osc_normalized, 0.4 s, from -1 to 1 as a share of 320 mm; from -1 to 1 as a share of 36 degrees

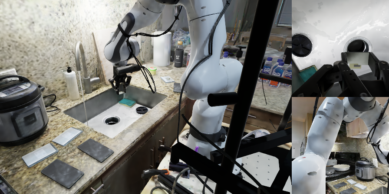R 530 -189 69, 0 2 -100, 46 89 1, 41. Camera -89 639 577, 42 -78 -47, -88 -48 0

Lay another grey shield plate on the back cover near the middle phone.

[0.055, 0.426, -0.009, -0.001, 0.002, 0.306, 0.41]
